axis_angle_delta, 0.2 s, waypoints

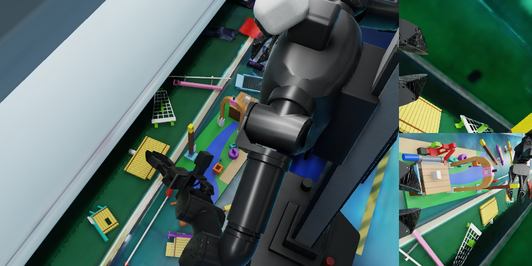R 234 -318 190, 25 78 -57, 95 -31 0, 22. L 390 200 136, 92 -36 -14, -34 -58 -74, 28. Camera -68 731 1265, 26 -50 -83, -89 -46 0

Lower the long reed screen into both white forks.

right position: 0.0 0.0 0.0; gripper: 2.2
left position: 1.0 -0.3 -0.5; rotation: -0.45 0.71 0.53 9.4; gripper: 2.9
